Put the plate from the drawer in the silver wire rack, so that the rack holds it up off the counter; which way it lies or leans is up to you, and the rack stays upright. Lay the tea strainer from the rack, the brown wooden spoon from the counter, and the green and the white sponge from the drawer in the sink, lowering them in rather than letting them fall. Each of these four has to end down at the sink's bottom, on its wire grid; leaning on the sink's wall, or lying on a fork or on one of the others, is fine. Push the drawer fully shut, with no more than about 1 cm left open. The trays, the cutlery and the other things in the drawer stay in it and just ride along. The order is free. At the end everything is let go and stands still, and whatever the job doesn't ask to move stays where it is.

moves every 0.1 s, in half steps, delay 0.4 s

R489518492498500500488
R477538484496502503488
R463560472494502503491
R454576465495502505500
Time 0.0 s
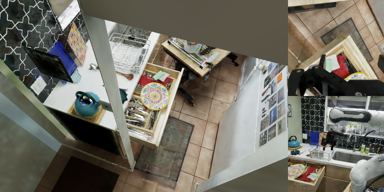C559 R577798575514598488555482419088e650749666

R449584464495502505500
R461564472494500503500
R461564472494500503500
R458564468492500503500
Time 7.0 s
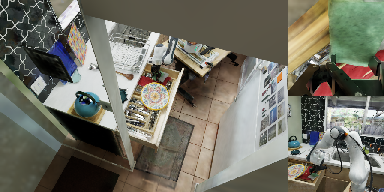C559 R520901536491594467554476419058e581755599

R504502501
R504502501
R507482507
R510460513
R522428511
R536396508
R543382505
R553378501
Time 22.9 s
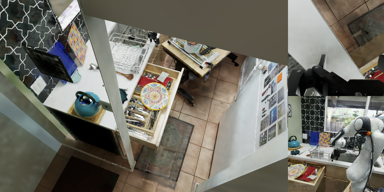C559 R519858602507599490559488420088e615736637

R558514448509494494500
R558520436511494494500
R548518449509496494500
R542526445509496494500
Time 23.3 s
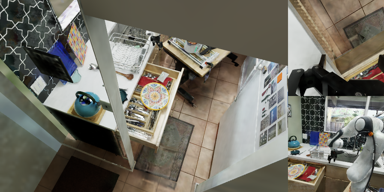C559 R526860593509599493562488423088e616736636

R535532440509496494500
R529536428509496494500
R520530438507498495500
R517532432507498495500
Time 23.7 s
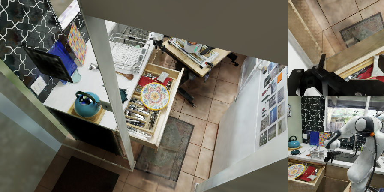C559 R532862584511599496567490426088e616736634

R515534429507496495500
R515538418507496495500
R513532433505498495500
R511534429505498495500
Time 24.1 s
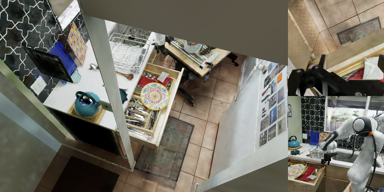C559 R536866574513599499570490429088e611737630

R508536426507498495500
R507538418507498495500
R507532432508500497500
R501536431508500497500
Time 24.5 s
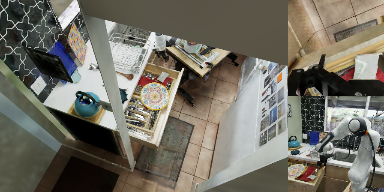C559 R538870564514599501573490433088e605738624

R495536434506500497500
R490534437506500497500
R490532441506500499500
R493526457506502499500
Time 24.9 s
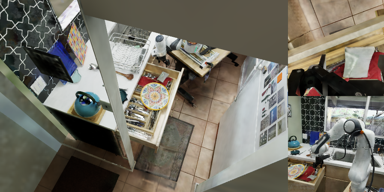C559 R539875553516599503575490435088e599741617

R492522465506504499500
R491518473506504501500
R491514479506504501500
R493514483508504501500
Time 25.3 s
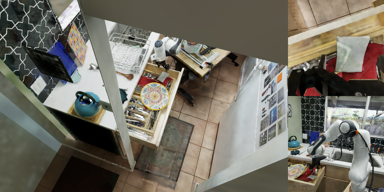C559 R538879543518598503577488437088e594744612

R495512485508504501500
R496512487508502501500
R496512488508502501500
R497510492508502501500
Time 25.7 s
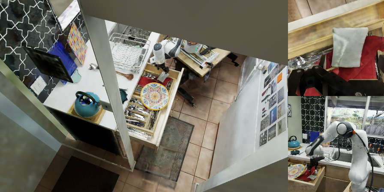C559 R537881539518598503577487437088e590746608

R498508498508504501500
R501506504508504501500
R501504508508504501500
R504502510509504503500
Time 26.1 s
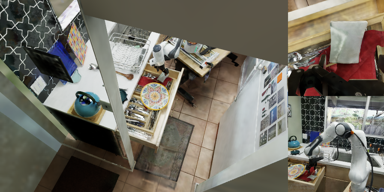C559 R536882536518598502577487438088e589747606

R504500510509504503500
R504500510509504503500
R504500510508502501500
R502500510506502501500
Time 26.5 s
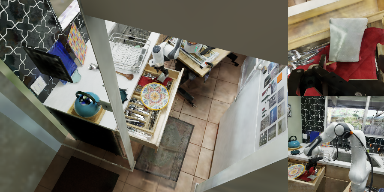C559 R535883535519598502577487438088e588748606

R499500508
R497498507
R499498504
hold
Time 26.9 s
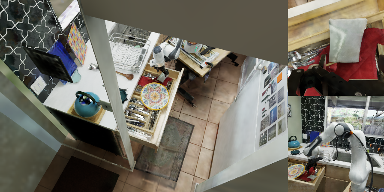C559 R536883535518598505576489436088e588748605

hold
hold
hold
hold
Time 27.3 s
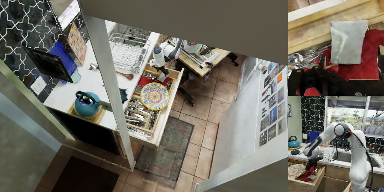C559 R536883536518598506576490436088e588748605

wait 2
R504522501
R507546503496502503500
R509560503496504503500
R511570502494504503500
R510566500494504503500
R510558498494504503500
R510552498494504503500
R510548496494504503500
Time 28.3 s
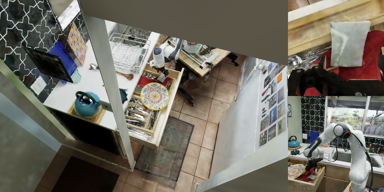C559 R537888537518598506576490435088e587750603

R508540497494504503500
R508532497496504503500
R506522497
R504514497
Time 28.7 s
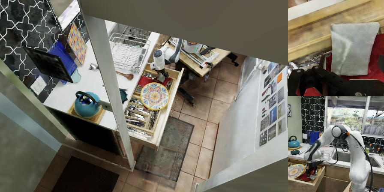C559 R538896537517598505576490435088e584752601

R502508498494502503460
R500506498494502503460
R502506500496502503460
R504506501498502500466
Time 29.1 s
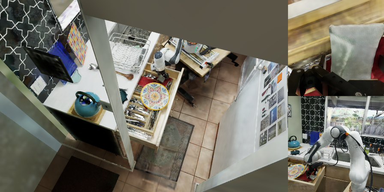C559 R539899537517598506575490435088e583753600

R507504503498502500476
R507504503498502498478
R507502503500500498478
R507502503500500498478
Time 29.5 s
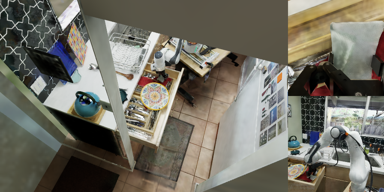C559 R538899536516599504575491435063e583753600

R507502503
R507502503
R507502503
R507502503
